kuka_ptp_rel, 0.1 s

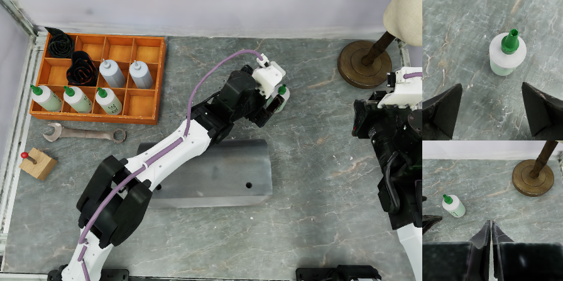R joints -1 65 54 -10 0 0, 378 -310 263, 93 -1 -36, -1 -100 1, 0. L joints -42 133 102 0 6 4, 467 -132 95, 57 -66 -50, -75 -66 1, 77. Camera 116 2 866, 29 0 -96, -1 -100 0

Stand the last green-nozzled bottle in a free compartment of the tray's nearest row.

L: PTP_REL {A1 -0.17, A2 0.41, A3 0.57, A4 -0.25, A5 0.14, A6 0.11}
L: GRIP(78.2)
